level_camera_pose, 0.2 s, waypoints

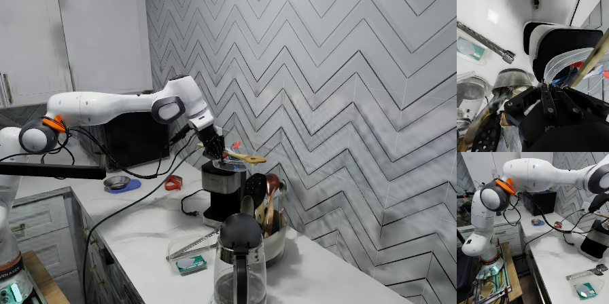R -27 476 1176, 40 91 7, 42 -25 87, 6. Camera 769, 0 35 94, 100 1 0
R493619544540591507542475587006

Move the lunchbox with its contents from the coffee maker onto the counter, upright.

R492619544540591507541475588000
